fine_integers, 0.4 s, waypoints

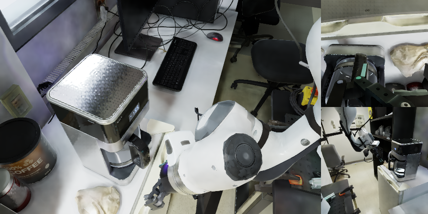R 549 290 167, 46 -9 -89, 15 99 -2, 88. Camera 463 524 787, 18 -61 -77, -96 -29 0
54915,29040,16709,1981,26525,-819,8760

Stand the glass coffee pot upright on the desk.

58918,21327,22469,4734,23141,-2004,8758
